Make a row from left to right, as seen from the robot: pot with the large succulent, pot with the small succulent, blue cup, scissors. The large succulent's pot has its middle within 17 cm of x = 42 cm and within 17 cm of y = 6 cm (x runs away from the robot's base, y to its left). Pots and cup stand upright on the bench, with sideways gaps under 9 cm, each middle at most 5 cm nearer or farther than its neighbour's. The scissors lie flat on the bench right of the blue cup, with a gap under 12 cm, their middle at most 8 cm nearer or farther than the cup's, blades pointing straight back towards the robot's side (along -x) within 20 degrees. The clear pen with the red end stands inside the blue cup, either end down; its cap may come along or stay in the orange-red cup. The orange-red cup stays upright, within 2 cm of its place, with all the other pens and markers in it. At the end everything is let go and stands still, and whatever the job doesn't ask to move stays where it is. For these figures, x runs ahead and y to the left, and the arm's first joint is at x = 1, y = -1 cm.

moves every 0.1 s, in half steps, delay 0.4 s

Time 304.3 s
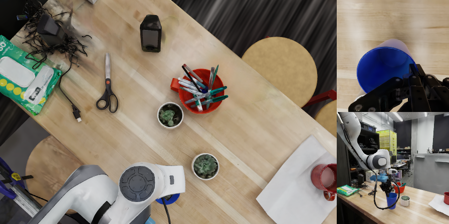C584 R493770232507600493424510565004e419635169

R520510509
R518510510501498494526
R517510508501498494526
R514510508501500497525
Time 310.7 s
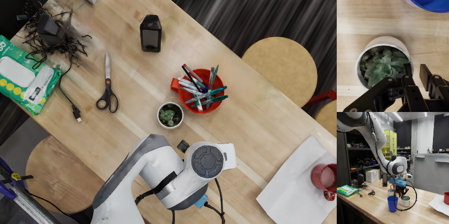C584 R521781248500600500423500563020e447646187

R500500500498500501480
R500500500498500501483
R499500503498500501493
R499476503498500501495
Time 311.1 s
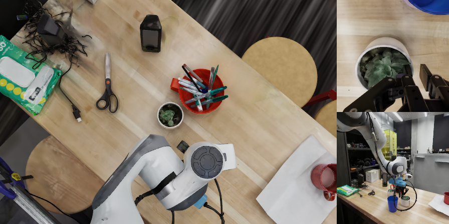C584 R521781248500600500423500563018e447646187

R499452503498500501495
R499426503500500500495
R501402506
R504414507
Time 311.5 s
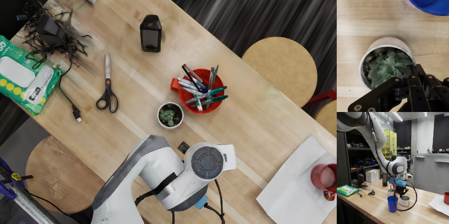C584 R521781247500600500423500563005e446646187

R504434510
R504458510
R504476510
R504482510
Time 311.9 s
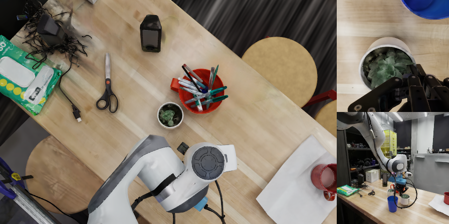C584 R520774247500600500423500563005e444644185

R504482510
R504482510
R504484510
R503488508
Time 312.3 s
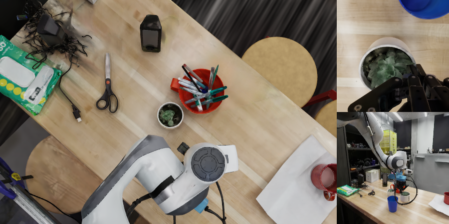C584 R520771246500600500423500563005e441643183

R500494504
hold
hold
hold
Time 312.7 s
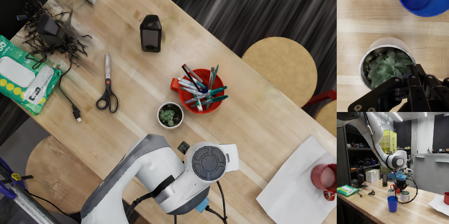C584 R521769247501600500422501563005e441642183

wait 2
R498478501
R500454500
R495410503
R492372505
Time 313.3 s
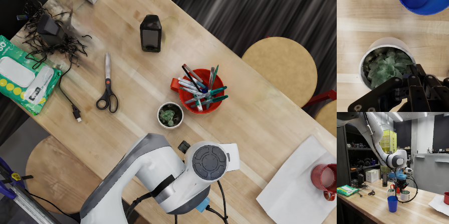C584 R521768248500600500423500563005e440642183

R468372513
R447388517
R409440528
R384486537
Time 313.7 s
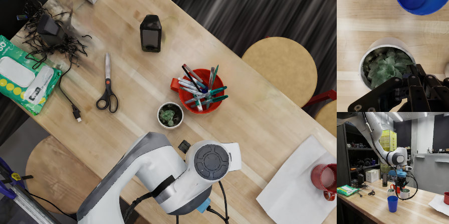C584 R520760248500600500423500563005e437641181

R362532539
R350560539
R353570540501506497495
R357572542502506496495
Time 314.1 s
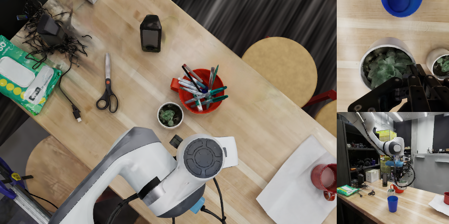C584 R511745253500600501422499562005e429637176

R361570542504506495495
R362566543505506492495
R363566545505506492495
R364566547506506494495
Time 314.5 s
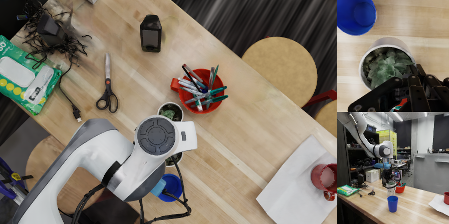C584 R487754260497600498421499562005e423636176

R375574545506504494495
R385584543504504495495
R424584533504504495495
R456582525504504495495
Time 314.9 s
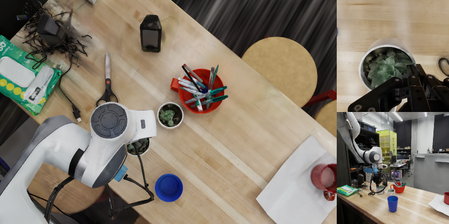C584 R464764267498600498422500562005e421637178

R487566517504504495495
R503554512504502495495
R506534510505502497495
R508520509505502497495
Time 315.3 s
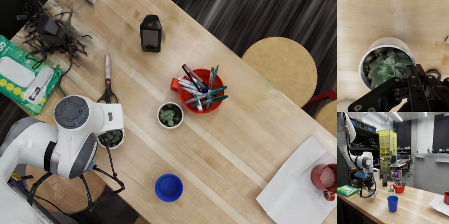C584 R448775271498600498422500563005e421638183

R510510508504502495495
R510506508504502495495
R510506508506502494514
R510506508506502494511
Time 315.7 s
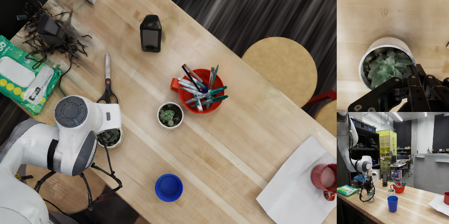C584 R447780272498600498422500563005e424639187

R508506505504502495511
R503508501502502499508
R500510496
R500510496
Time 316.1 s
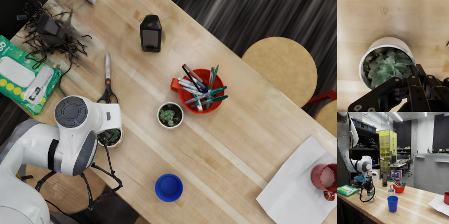C584 R448780273499600499422500563007e424639187

R500508496
R498506497
R498504497
hold
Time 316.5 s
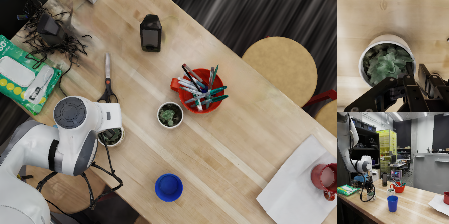C584 R448780273500600500423500564016e425639187

hold
R499476498
R499452498
R511432503
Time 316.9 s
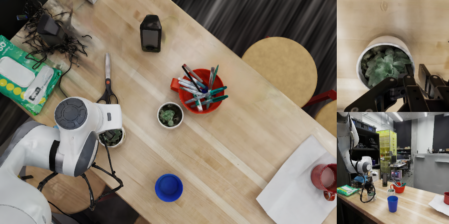C584 R448781273500600500423500564016e424639187

R525414506
R569410520
R607414535
R641428544498496504505
R658442553498496504505
R664462558496496505506
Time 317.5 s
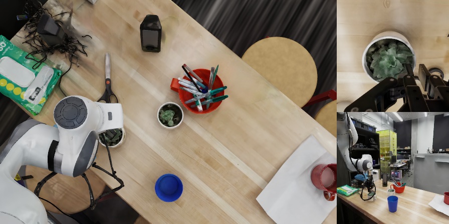C584 R452774274501600501424501565016e424639185

R662476564496494505500
R633502559494494506500
R604522550495494508500
R560544536495494508500
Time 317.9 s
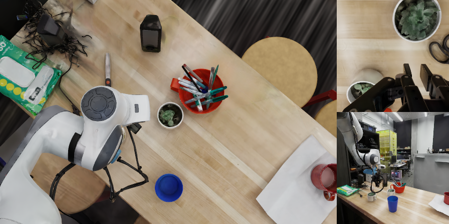C584 R475764279503600502424501566021e428640186

R529556527496494505500
R510538520498494504500
R504514518499494503500
R504494518
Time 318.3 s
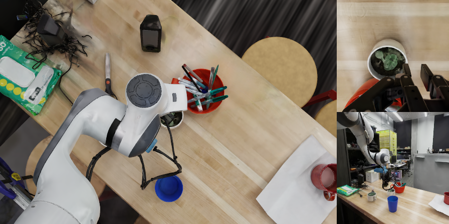C584 R493767285502600501425501566022e437645193

R506482517
R505482516
R504482514
R500486512
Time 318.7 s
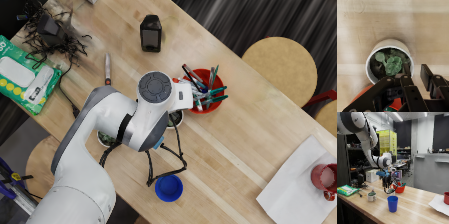C584 R493774285500600499424501565022e442648197

R497492507
R496496500
R496500498
R498500497
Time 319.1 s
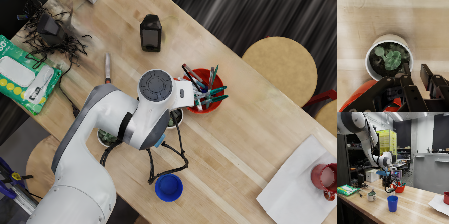C584 R495772287501600500423500564022e442648197

hold
hold
hold
hold
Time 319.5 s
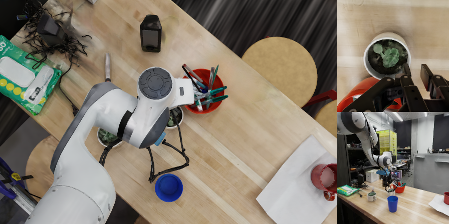C584 R494772287500600500423501563022e442648197

hold
hold
hold
R499516498
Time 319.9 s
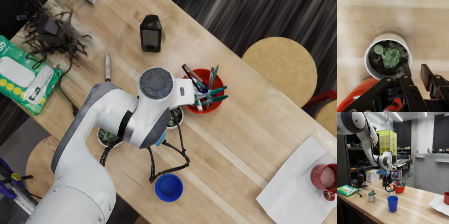C584 R494772287500600499423500563022e442649197

R497534495
R498548497
R499556498
R503552501
R506544501504500495500
R508528502504500495500
R510514501506500494500
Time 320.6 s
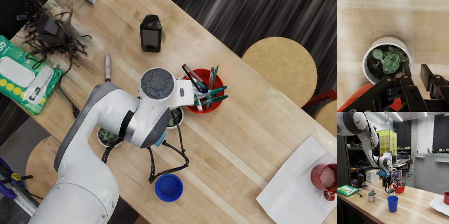C584 R493777286498600498423500563022e443650199

R510506501505500492500
R509502499505500492500
R509502499503500493500
R508502497503500493500
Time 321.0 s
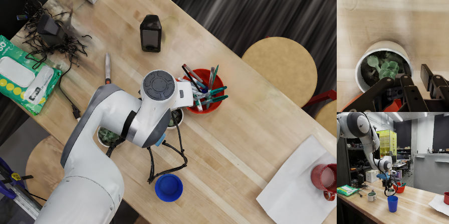C584 R493782286497600498423499563022e445652201

R507502496501500494500
R501502494
R500500496
R498500497
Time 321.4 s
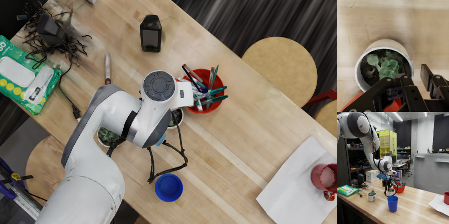C584 R493782287498600499423499563022e446652201

R498498497
R498496497
R498496497
R498496497
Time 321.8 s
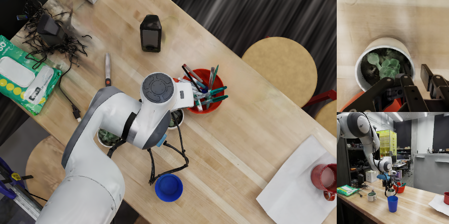C584 R494783287499600500422500563022e445652201

R499496498
hold
R500498500500500500478
R500498500500500500478
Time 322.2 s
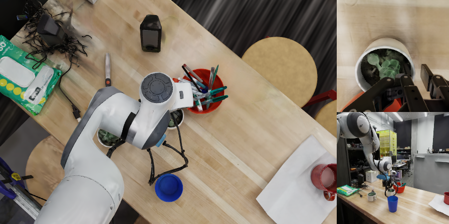C584 R494783287500600499423500563022e445652201

R500498500500500500480
R498498501500500500490
R498476501500500500495
R498452501500500500495
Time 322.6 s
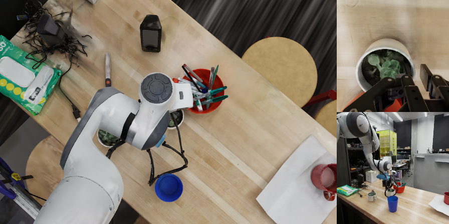C584 R494782286500600499423500564010e445652201

R498428501500500500495
R496410498
R493426497
R492450498
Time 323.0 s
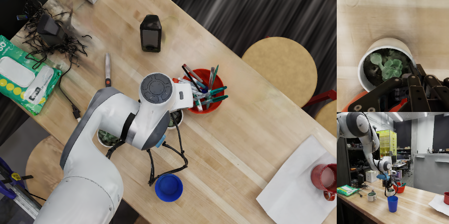C584 R494781287501600500423500564006e444651200

R488476500
R488492500500500507495
R488498500500500507495
R492496503499500506495
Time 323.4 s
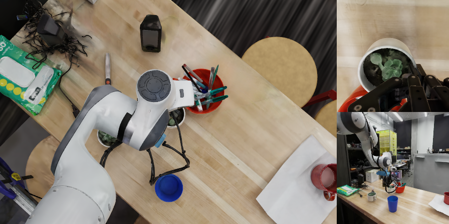C584 R495771286503600500423502564006e441648197

R495494503
R500494504
R503494505
R505494504
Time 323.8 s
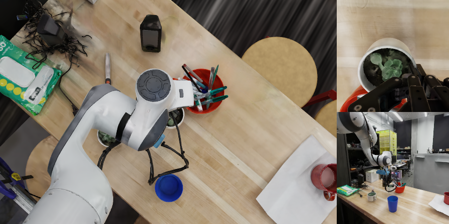C584 R494771286501600500423501564006e441647196

R507496503
R504498502
R503500501
hold
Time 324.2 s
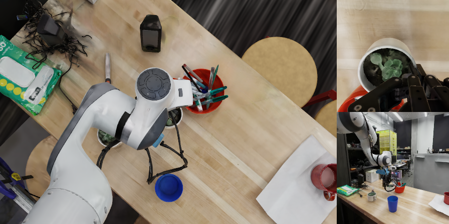C584 R493770286500600499423501564006e440647196

hold
hold
hold
hold
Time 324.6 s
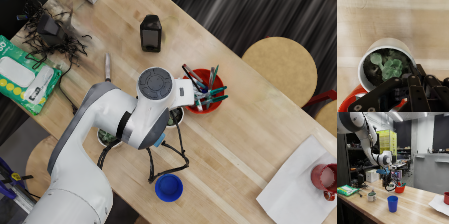C584 R494769286500600499423500564006e440647196

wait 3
R486506478500488500495
R473508456500474500495
R449512414500454500495
R427508378502438499495
R414504354505428497495
R406502337507426496495
R405508336508424495495
R409516338507422493495
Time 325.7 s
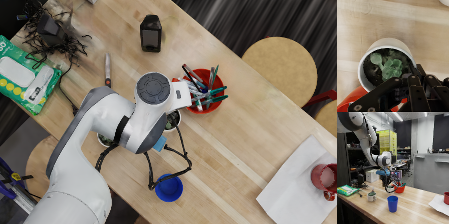C584 R489773279498600497412499547006e438645192

R432528375509440492495
R455534413509456492495
R478532453509476492495
R493528481507488493495
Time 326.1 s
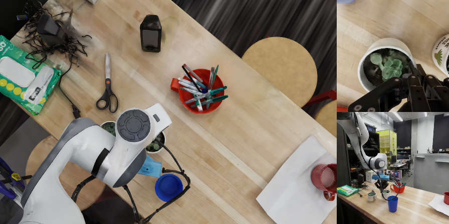C584 R475776257496600496400496509006e429639183

R501516494507494493495
R507508503507498493495
R506506501506498494495
R506506501506498494495
